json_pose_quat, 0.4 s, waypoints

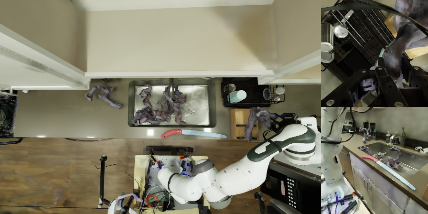R 473 -569 282, 46 5 -89, -73 58 -35, 29. Camera 420 54 1150, 9 6 -99, 5 -100 -6
{"arm": {"position": [0.473, -0.569, 0.282], "rotation": [0.222, -0.448, 0.862, -0.086], "gripper": 0.029}}

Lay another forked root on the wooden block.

{"arm": {"position": [0.490, -0.556, 0.255], "rotation": [0.230, -0.445, 0.863, -0.074], "gripper": 0.000}}
